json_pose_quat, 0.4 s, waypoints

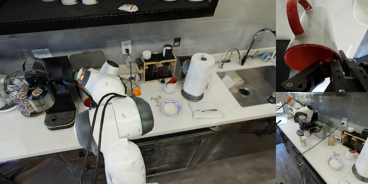R 560 193 166, -6 49 -87, -100 -8 3, 8. Camera -137 -14 1008, 68 -8 -73, -13 -99 -1
{"arm": {"position": [0.560, 0.193, 0.166], "rotation": [0.161, -0.707, 0.661, 0.195], "gripper": 0.008}}

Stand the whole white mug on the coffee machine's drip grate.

{"arm": {"position": [0.553, 0.309, 0.165], "rotation": [0.179, -0.698, 0.667, 0.189], "gripper": 0.000}}
